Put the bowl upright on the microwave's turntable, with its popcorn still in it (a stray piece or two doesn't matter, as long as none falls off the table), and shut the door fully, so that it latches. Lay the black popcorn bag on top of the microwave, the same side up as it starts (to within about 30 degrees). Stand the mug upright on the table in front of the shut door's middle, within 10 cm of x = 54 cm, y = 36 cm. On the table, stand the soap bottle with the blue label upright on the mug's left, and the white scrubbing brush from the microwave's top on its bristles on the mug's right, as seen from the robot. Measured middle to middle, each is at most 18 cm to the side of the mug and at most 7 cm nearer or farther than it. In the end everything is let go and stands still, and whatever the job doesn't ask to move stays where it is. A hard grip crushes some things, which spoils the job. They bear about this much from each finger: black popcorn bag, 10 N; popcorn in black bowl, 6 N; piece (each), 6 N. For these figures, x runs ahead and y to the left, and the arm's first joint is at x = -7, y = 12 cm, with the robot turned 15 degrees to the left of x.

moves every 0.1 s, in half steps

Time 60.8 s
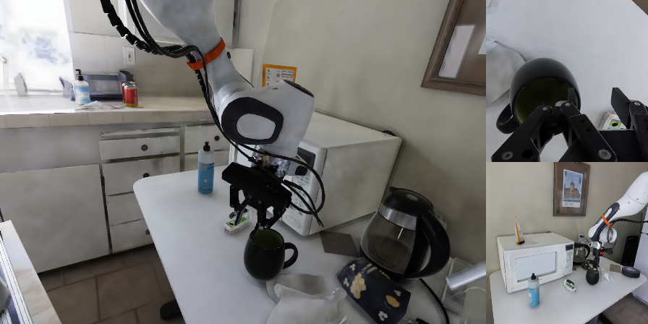C522 R511599383480598507413479545046e438458346

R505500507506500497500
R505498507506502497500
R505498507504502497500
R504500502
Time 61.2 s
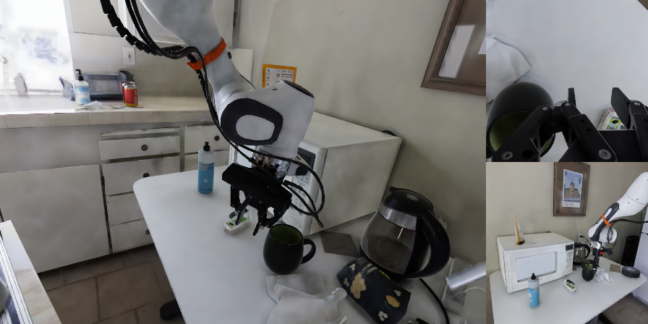C522 R511599384481598509413479545046e438458346

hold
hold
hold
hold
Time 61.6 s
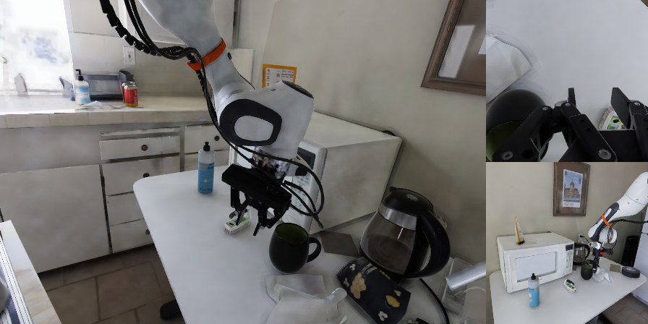C522 R511599384482598509413480545046e438458347

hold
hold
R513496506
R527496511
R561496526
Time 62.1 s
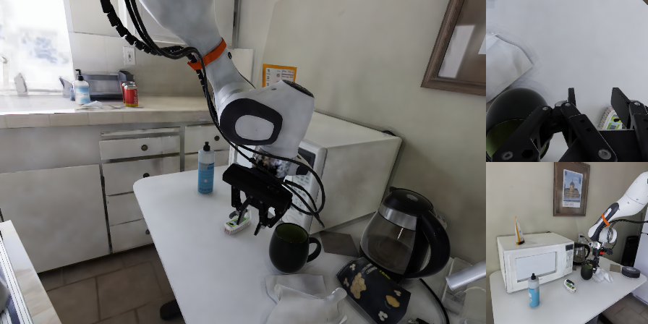C522 R513599384483598509413480545046e439459347

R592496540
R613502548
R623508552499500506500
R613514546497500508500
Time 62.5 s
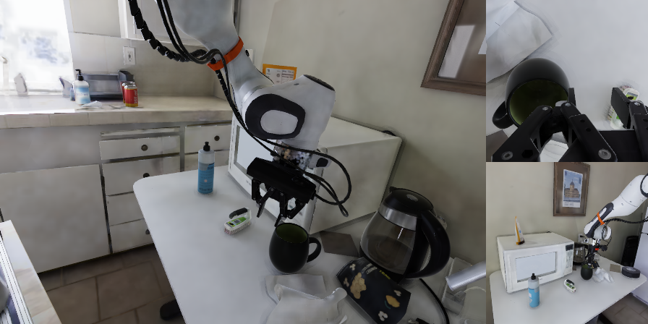C522 R527596391485598511412482544046e444464350

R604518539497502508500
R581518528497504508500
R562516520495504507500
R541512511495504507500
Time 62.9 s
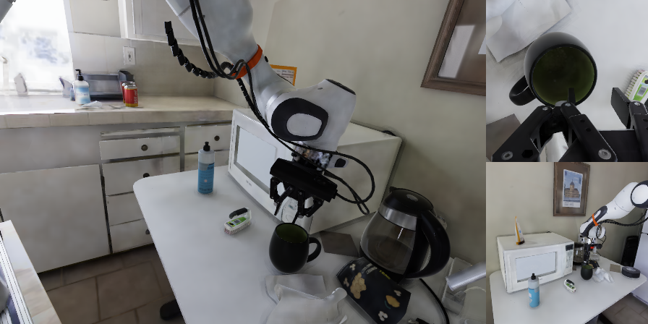C522 R537598395484598511412481543046e451472353

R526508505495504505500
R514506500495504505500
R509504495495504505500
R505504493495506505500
